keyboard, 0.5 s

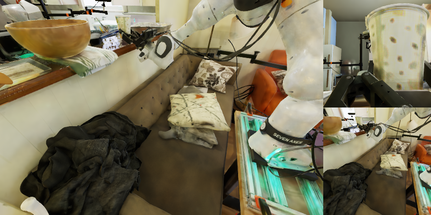R -221 127 888, -80 -46 38, 43 0 90, 72. Camera 802, 1 63 78, 100 -2 0

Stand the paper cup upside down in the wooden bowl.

> r26 s27 i15 e4 l12
